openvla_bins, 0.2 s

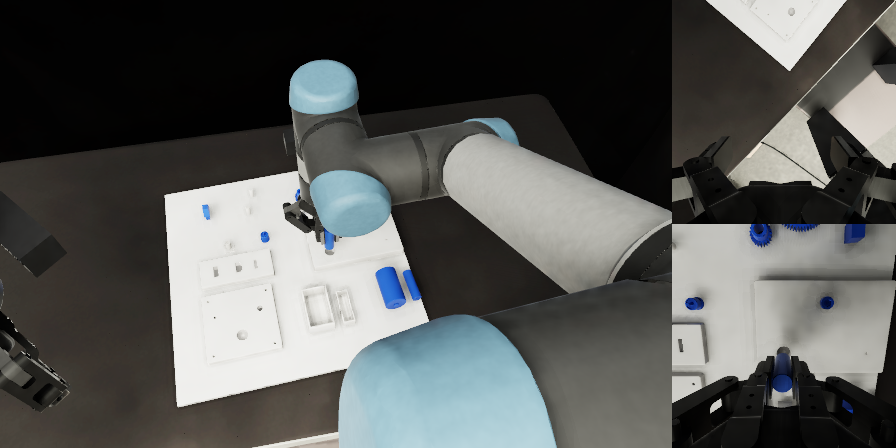R -11 12 819, 1 57 82, 97 -19 12, 15. L -273 120 464, 0 55 84, 79 51 -33, 85. Camera 756, -1 -57 -82

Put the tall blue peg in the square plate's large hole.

107 147 115 128 128 128 0 128 128 128 128 128 128 255
